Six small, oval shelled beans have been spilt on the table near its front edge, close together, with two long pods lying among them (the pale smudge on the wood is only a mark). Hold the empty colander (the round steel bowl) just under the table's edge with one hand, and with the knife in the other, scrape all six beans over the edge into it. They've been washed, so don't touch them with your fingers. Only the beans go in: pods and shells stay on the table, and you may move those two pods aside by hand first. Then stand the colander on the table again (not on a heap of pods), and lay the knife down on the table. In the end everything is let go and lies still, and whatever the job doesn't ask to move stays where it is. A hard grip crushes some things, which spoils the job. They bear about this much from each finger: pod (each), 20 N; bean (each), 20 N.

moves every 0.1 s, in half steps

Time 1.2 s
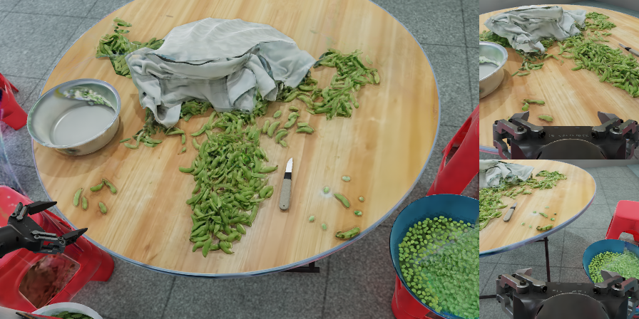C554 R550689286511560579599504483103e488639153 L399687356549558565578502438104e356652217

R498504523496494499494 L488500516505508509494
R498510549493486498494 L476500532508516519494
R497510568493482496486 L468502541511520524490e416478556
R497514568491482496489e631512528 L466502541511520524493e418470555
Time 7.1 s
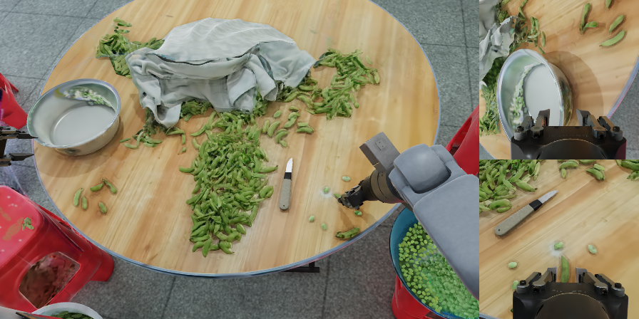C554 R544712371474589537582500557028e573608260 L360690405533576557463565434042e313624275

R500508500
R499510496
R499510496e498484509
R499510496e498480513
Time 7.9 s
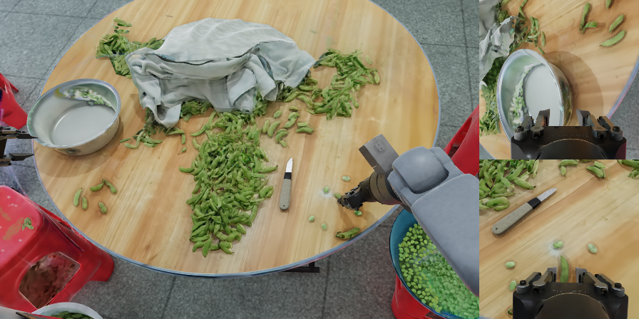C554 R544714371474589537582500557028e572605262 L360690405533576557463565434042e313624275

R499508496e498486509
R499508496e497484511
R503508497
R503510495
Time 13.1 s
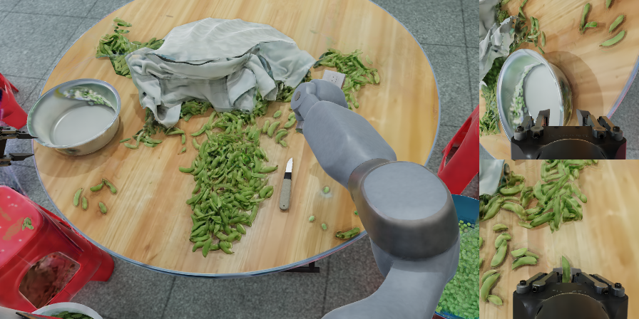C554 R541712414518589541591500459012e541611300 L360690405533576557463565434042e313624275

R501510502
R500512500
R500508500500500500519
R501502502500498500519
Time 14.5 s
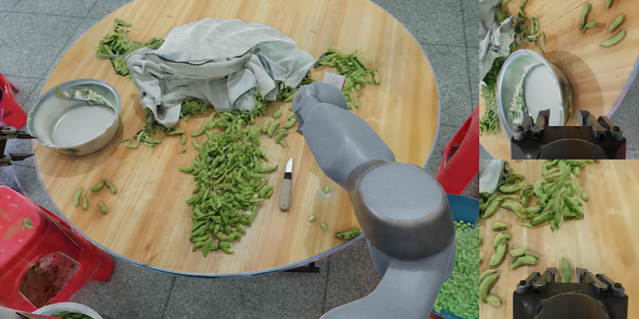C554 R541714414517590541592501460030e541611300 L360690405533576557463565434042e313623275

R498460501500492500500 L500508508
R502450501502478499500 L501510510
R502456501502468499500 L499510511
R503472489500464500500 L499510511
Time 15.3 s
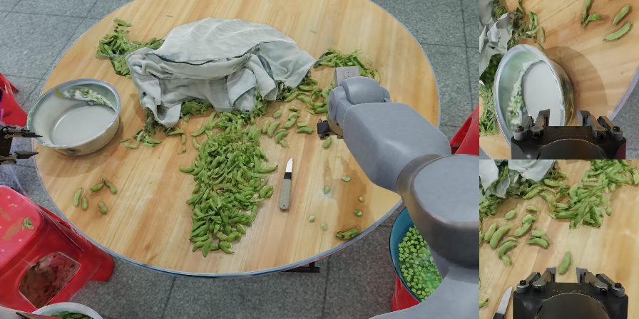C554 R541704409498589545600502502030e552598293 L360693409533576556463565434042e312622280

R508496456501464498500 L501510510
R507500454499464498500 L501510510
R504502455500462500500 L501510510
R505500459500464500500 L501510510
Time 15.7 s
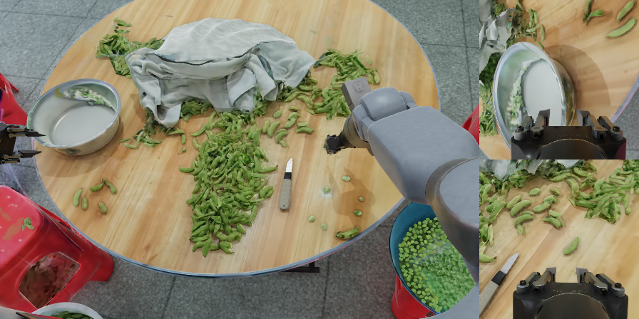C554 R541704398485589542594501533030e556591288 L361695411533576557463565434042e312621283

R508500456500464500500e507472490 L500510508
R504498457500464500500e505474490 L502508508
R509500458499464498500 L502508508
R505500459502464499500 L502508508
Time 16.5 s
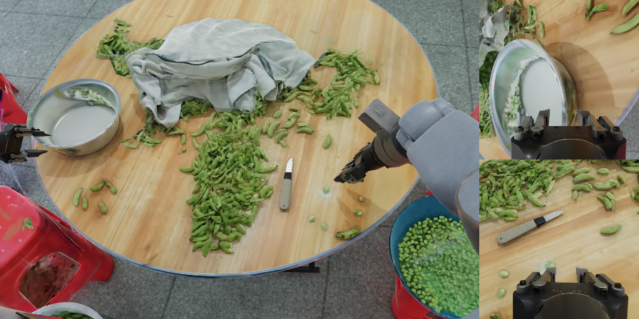C554 R542705380464589527562501578030e559587285 L362699414533576556463565434042e313618288

R512500461502464499500e511510488 L502508506
R509500460500464500500e510514491 L502510508
R505500461501466502500 L504510507
R505500461501466502500 L504510507
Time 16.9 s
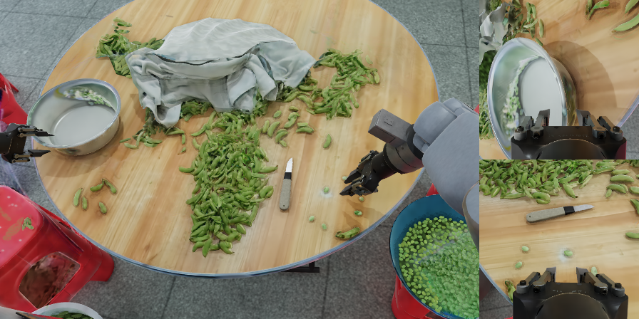C554 R543705372459589518542501591030e560588283 L363701415533576556463565434042e313617290

R509502460500464500500 L504508507
R509504460502464499500 L501506504
R505504459502464499500
R504504457500464500500 L500500500500500500460
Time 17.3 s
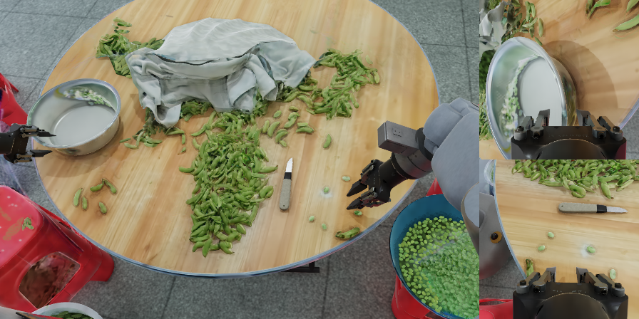C554 R544705363455589507516500599030e560589284 L363702416533576556463565434042e313616291

R507504458500462500500 L500500500500500500460
R504504463500466500500e503518497 L500500500500500500470
R504502470500472500500e507516494 L501498502500500500489
R500500477501478504500 L501498502500500500489
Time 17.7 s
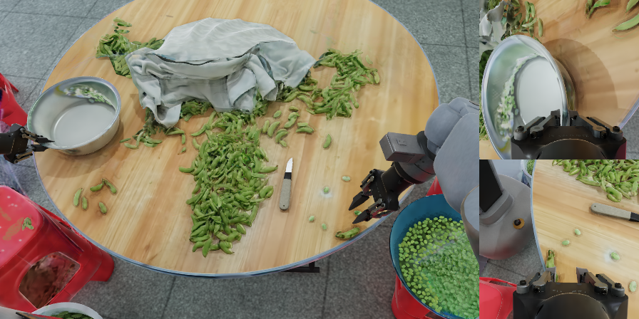C554 R545706354455589494488501599030e560592284 L363702416533576556463565434012e313616291

R500500487501488502500 L501498502500500500490
R501502489500492500500
R500500487500488500500
R500500485500488500500
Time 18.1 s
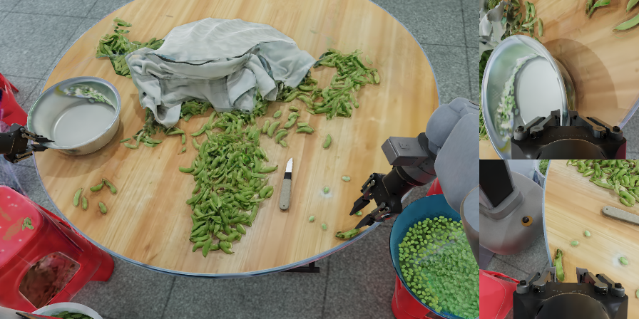C554 R545706352456589490481501598030e560592284 L363702416533576556463565434012e313616291

R499500490500490500500e508510491
R499500490501488502500e507512490
R497500490503490503500
R501502489502492499500
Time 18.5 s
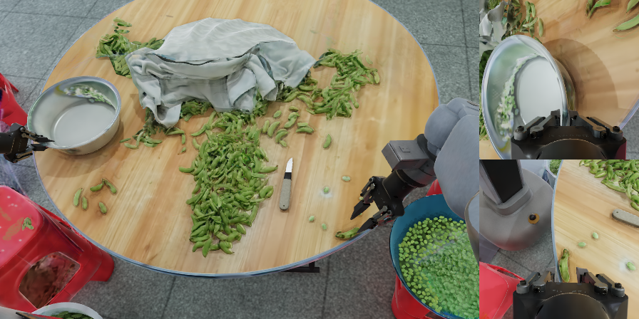C554 R546706349457589487473501596030e561594283 L363702416533576556463565434012e313616292

R498498494
R498496501
hold
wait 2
R492510500501504502500
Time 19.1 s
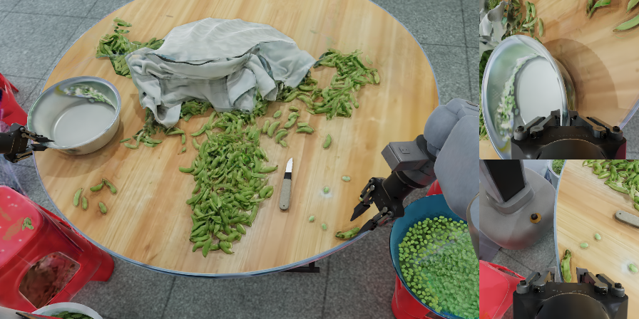C554 R545706349457589487472500596030e561593283 L363702416533576556463565434012e313616292

R487518498501506502500
R485524492498506501500
R490518493
R493514496
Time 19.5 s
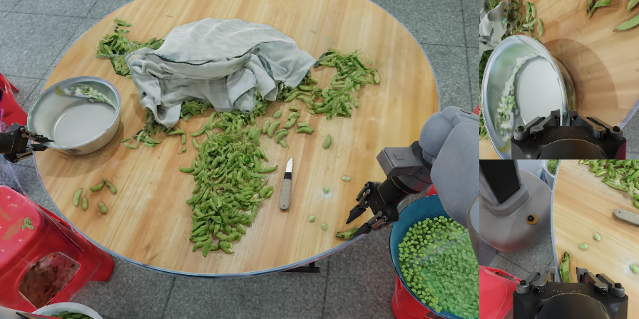C554 R544709349456589488475501597030e561594282 L363702416533576556463565434012e313616292

R495514497e508520491
R495516497e507522490
R496514499
R500514500
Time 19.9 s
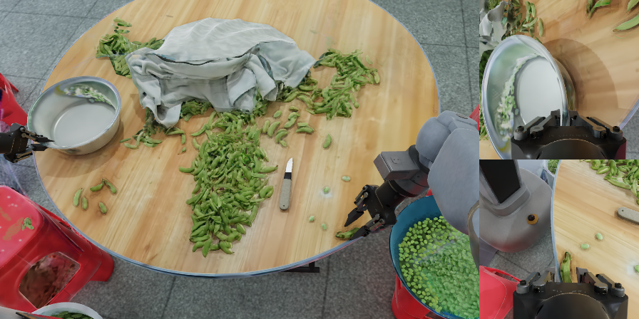C554 R543712348456589488475501597030e562597281 L363702416533576556463565434012e313616292

R500514500
R498508501500500500495
R498504501500500500495
R498502501500500500494
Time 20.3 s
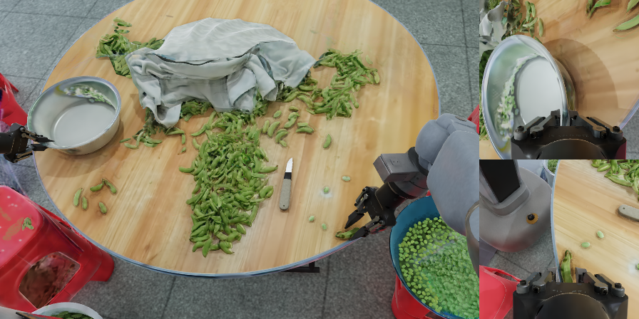C554 R543713348456589488475501597027e562598282 L363702416533576556463565434012e313616292

R498502501500500500494
R498502501500500500494
R498502501500500500494
R500502500500502500494
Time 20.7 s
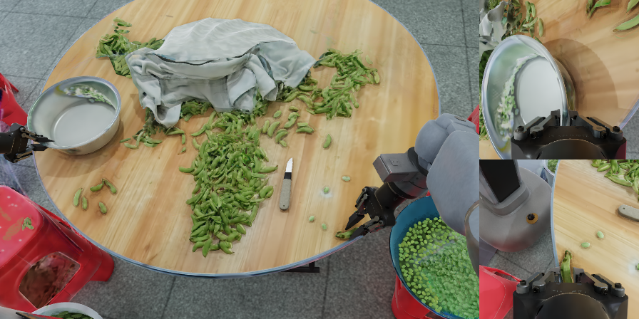C554 R543713348456589488476501597019e562598282 L363702416533576556463565434012e313616292

R500500500501502502494
R500500500501500502494
R500500500500500500495
hold
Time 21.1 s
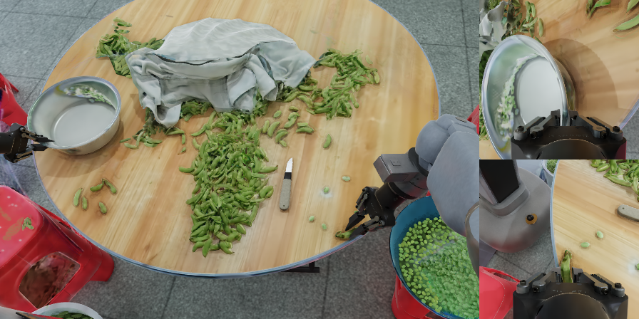C554 R543714348456589488476501597017e562599282 L363702416533576556463565434012e313616292

hold
R500500500500500500507
hold
hold
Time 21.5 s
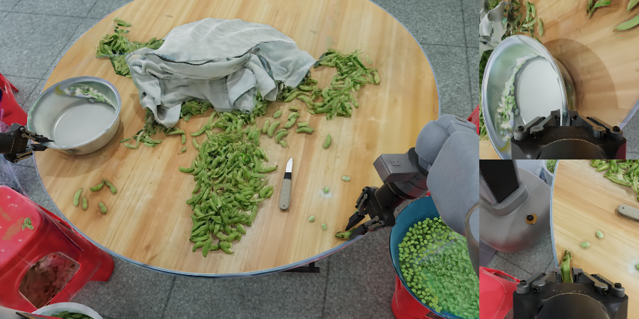C554 R543714348456589488476501597017e562599282 L363702416533576556463565434012e313616292

hold
R500478500500506500500 L500474500
R500456500500512500500 L502450499495500497490
R502448506502524499500 L516436491494504495490
R498456509502532501500 L524440481495508497490
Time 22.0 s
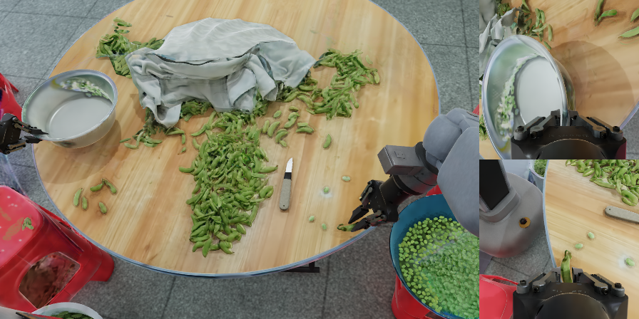C554 R544706349456589495490500599017e565593277 L364692415534578553463563432012e313617290

R498470515501532502500e521488465 L539462462498514499490
R500480527498532501500 L548480451502518499490
R497488526501522502500 L536496460500514500490
R501494531501522502500 L537496462499514498490
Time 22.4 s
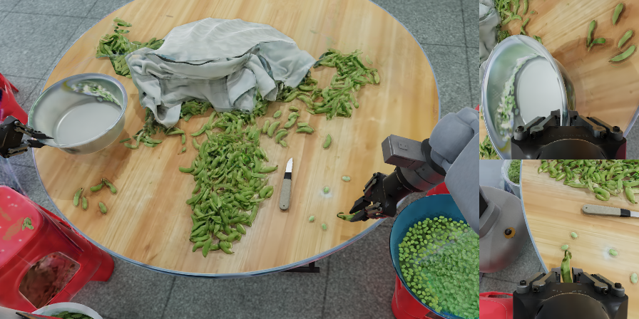C554 R544703354455589504510501600017e567592273 L372689407540578549457563435012e312620285

R507496546500530500500 L545494454500516500490
R505498538502522499500 L536500460500512500490
R504500534500522500500 L538498460500512500490
R506502542501530502500 L542498452500516500490
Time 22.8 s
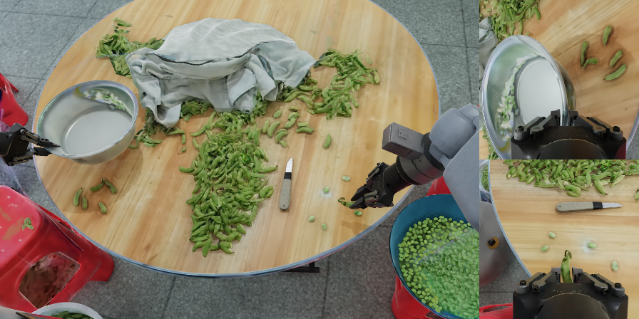C554 R545702362457589512529501596017e567592273 L379688399544578545451563440012e312621282

R504500534501522502500e502516499 L536498460500514500490
R506500534500522500500 L534498461500512500490
R507500544500530500500 L542498452502516499490
R506500534500522500500 L538500460500514500490
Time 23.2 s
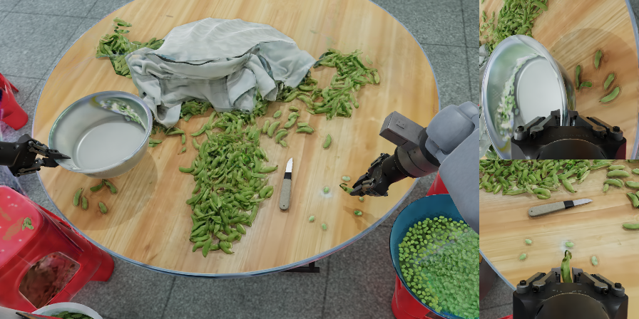C554 R547703370460589520546500589017e567594274 L387688390548578540445563445012e312622278

R502500535501522502500 L539498462500512500490
R507500544501530502500 L547498453500516500490
R503500532500522500500 L538500460500514500490
R502500535500522500500 L537500462500512500490
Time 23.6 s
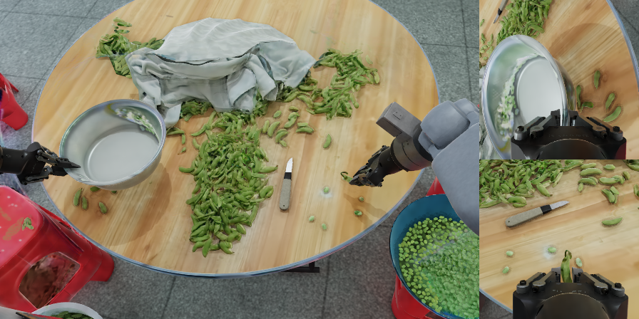C554 R548703377464589527561500579017e566596275 L395687383552578536440563450012e312622277

R505500544500530500500 L545502454500516500490
R501500533501520502500e497520503 L538502460499514498490
R503500532501520502500e497522503 L539500462499512498490
R510502543500532500500 L547500455500514500490
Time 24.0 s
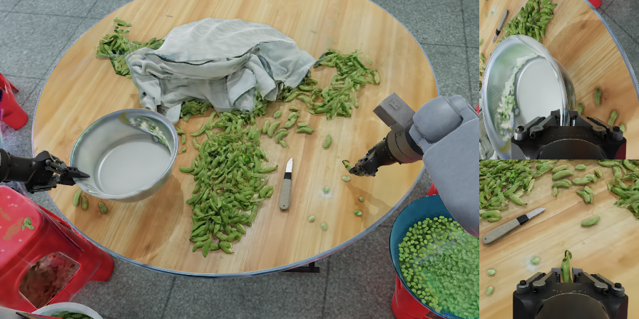C554 R550703384469589532572500569017e565598276 L401687377555577532437563455012e312622276

R504500534500522500500 L541500461500512500490
R497500534501520502500 L541500461500512500490
R508502543501532502500 L549502454500514500490
R503500532501522502500 L543500462500512500490
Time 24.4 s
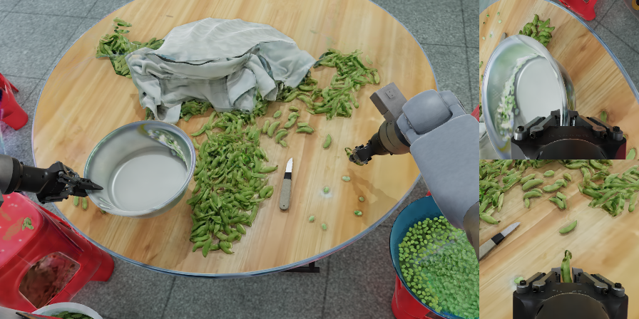C554 R551703392476589538585500553017e563601279 L410687368557578527433563461012e312622277

R501500533500522500500 L541500463500512500490
R508502543500532500500 L550502456500514500490
R497500534501520502500e482498524 L543500462499512498490
R502504535501520502500e477496530 L542498467499512498490
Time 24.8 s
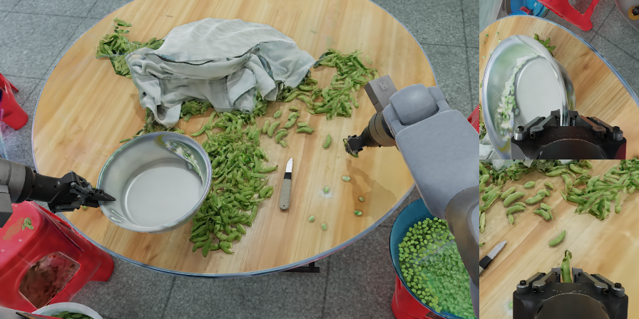C554 R551704400483589542593501536017e560603283 L419688361559578521429563467012e312619280

R520502546499530498500 L551498460500514500490
R509500537500522500500 L544498464500512500490
R502510527500520500500 L544498464500512500490
R510518526500526500500 L551500460500514500490
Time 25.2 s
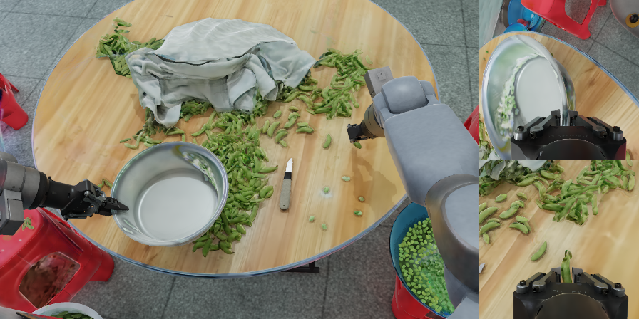C554 R554704407492589544598500519017e556605288 L428688354561578516427562473012e312616287

R498514521501516502500e478498523 L542498465499512498490
R498526509501506502500e479494521 L542500465499512498490
R512534505 L551502460500514500490
R507530502 L542500465500512500490
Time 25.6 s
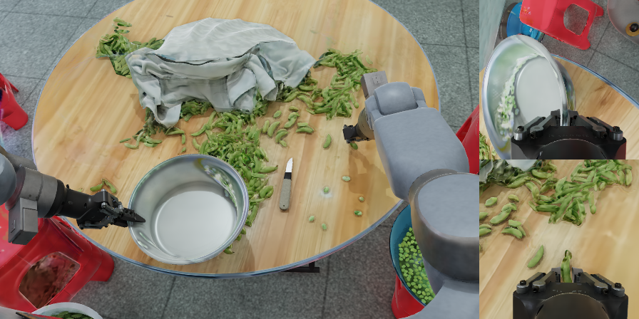C554 R554710409493589545599500514017e552606292 L437688347562578511425563480012e313608297

R499526498 L542500465500510500490
R502518501 L553502460500512500490
R500514500e489494512 L539500464499512498490
R500508500e491488511 L537504464500508500490
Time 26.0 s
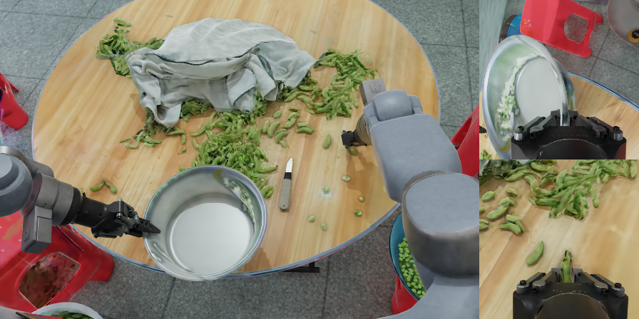C554 R554713409493589545599501514017e550607293 L446688341563577507424563485012e318596311

L551504460500508500490
L538504458498510501490
R502498499500500500515 L537506462498506501490
R502498499500500500515 L551504460500506500490
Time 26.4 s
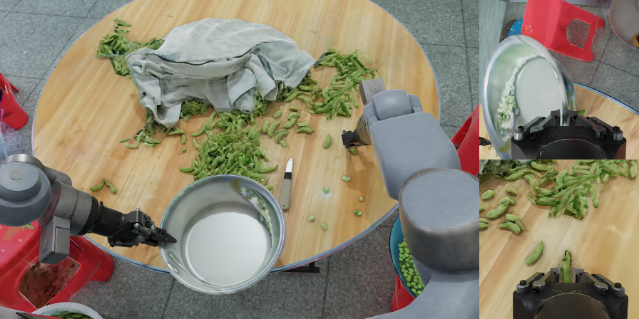C554 R554713409493589545599500514024e550606294 L455688335563578505423563488012e329583326

R501498502500500500511e492486509 L541502461500508500490
Re491484511 L539504462498508499490
L553504460498508499490
L540504467500506500490
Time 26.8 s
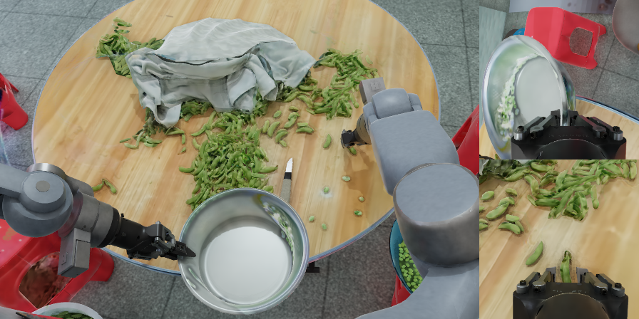C554 R554713409493589545599500514031e549605295 L464689328563578501423563492012e342579339

L540504465500506500490
L553504460498508499490
L542502467499508498490
Re490484509 L540504472500506500490
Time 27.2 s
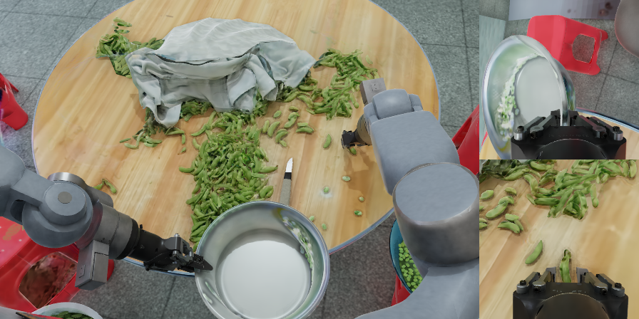C554 R554713409493589545599501514031e549604295 L472690322563578499422563495012e354579347

Re490484509 L551504462500508500490
L542500467499508498490
L541504469499506498490
L553506466499506498490
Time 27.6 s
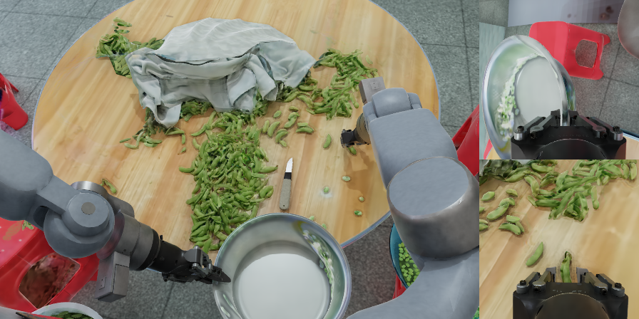C554 R554713409493589545599500515031e548603296 L480691316563578496422563498011e365581352

L543502469499506498490
L542502471500506500490
L553504466500506500490
Re492486509 L542502471
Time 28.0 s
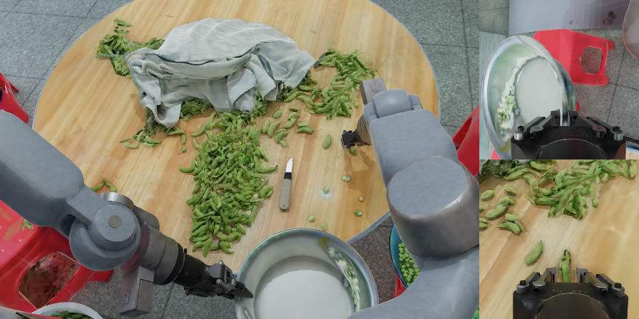C554 R554713409493589545599501514031e548603296 L491691308563578493422563502011e381584357

Re490486509 L540510474499506498490
L551518468500508500490
L540514474500506500490
L535528484
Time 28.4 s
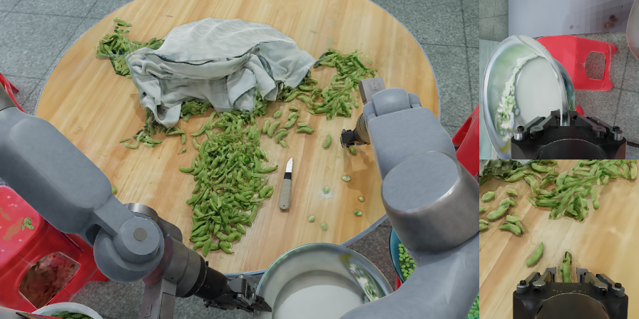C554 R554713409493589545599500514031e547601297 L499695303562578491422563505011e392588359

L537546483
L529536485498498499490
L521542494499496498490
L522558496499494498490
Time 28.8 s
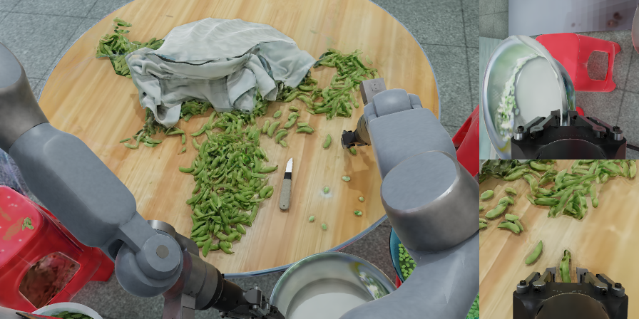C554 R554713409493589544599500514031e546601297 L505703301563577492423563504011e400597360

L513550494
Re492490507 L512550497500496500490
Re492490507 L518560497
L507552496498498501490
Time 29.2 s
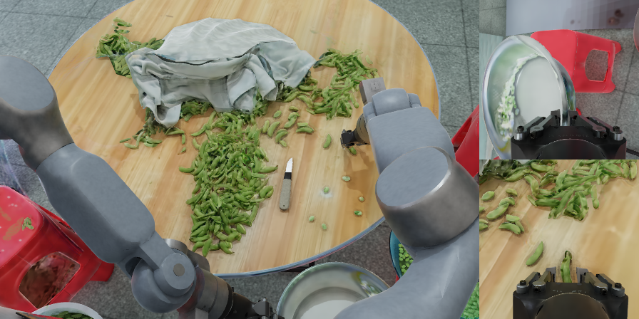C554 R554713409493589545599501514031e546600298 L507713300563577493423563502011e405605359

L511550501500496500490
L516560497500494500490e535542490
L509550495e533528490
L504548513500492500490
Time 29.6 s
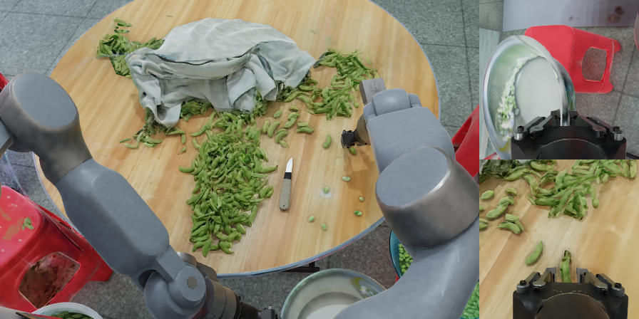C554 R554713409493589544599500514031e546600298 L509724299562578494422562499011e410612357

L506558527501486498490
L499546517500492500490
L492518529500486500490e498506499
L490502545500478500490e490498503
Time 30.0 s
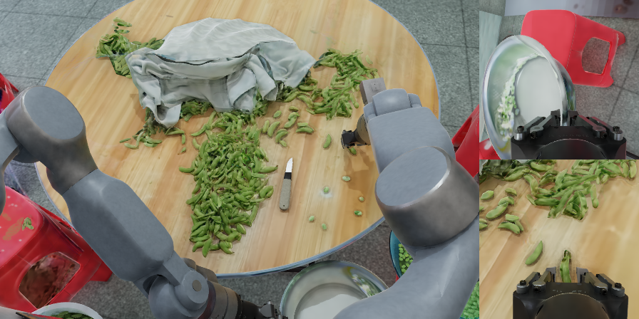C554 R554713409493589545599500514031e546600298 L509731306563578502423563490011e410618356

L486504546500478500490
L494502523499488498490
L494500514499492498490e504492501
Re493492506 L495498518500490500490e509484504
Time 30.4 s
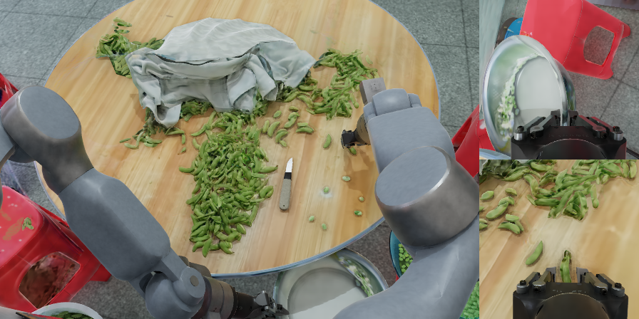C554 R554713409493589545599501514031e545600298 L507732312562578508424563482011e408618357

Re493492506 L494496523502492499490
L496496516499494498490
L495498512499494498490e509484502
L499496511500494500490e519480501
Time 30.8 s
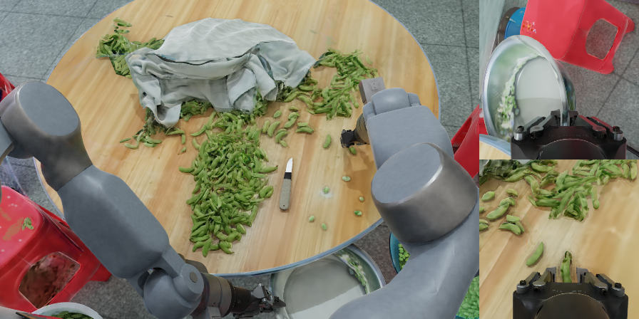C554 R554713409493589545599500514031e545599299 L506732316562578512425563478011e409616357

L498496509
L497498511499496498490
L495500510499494498490
L495500506e519482501
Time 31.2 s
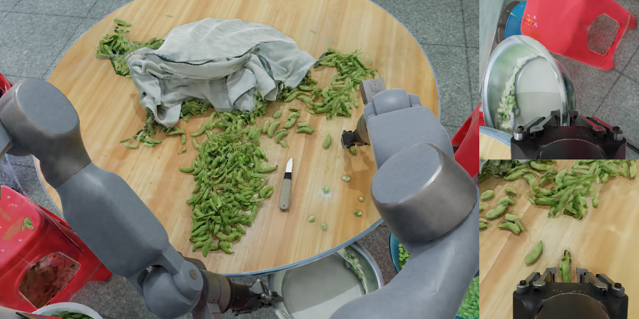C554 R554713409493589544599500514031e545599299 L505732318561578514426563475011e409614357

Le525478499
L504496499
hold
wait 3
R500472500500502500500
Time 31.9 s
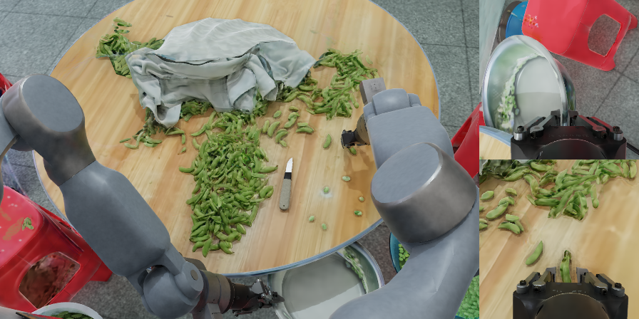C554 R554713409493589544599501514031e545598298 L505731318562577514426563476011e412612357

R500444500500504500500
R483442486498508501506
R464460469496512501506
R440490453496510501500
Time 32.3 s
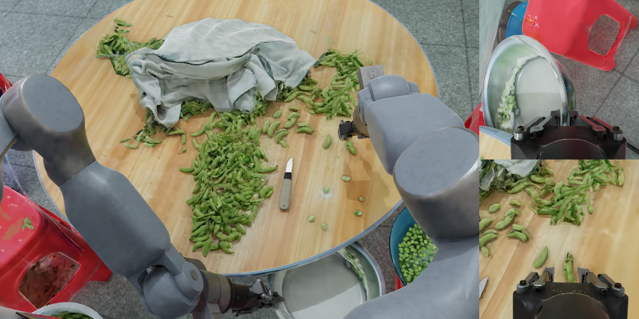C554 R551703406498590544600500506035e549588295 L505731318562577514426563476011e412612357

R435504448496508501500
R432510445497508503500
R433508449497508503500
R435506448496508501500
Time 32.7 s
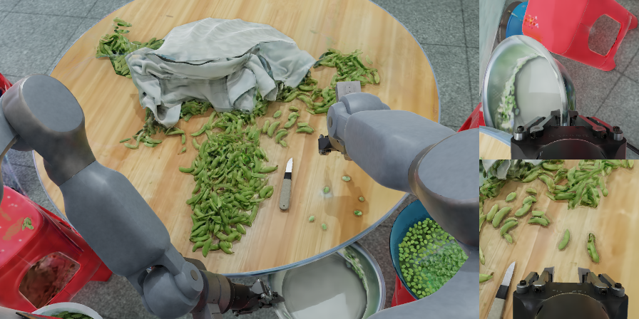C554 R539704396500590543600500499036e552583291 L505731318562577514426563476011e412612357

R437506450496508501500
R437506450496506501500
R439506449498508501500
R437504450498508501500
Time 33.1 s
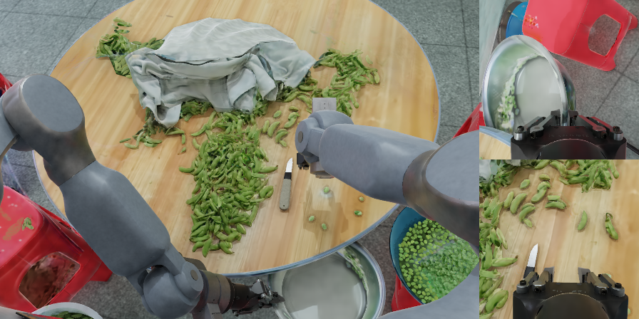C554 R528705386504591541600500491036e553581289 L505731318562577514426563476011e412612357

R437506450496508501500
R462504469
R466502475499502502500
R469502474498506501500
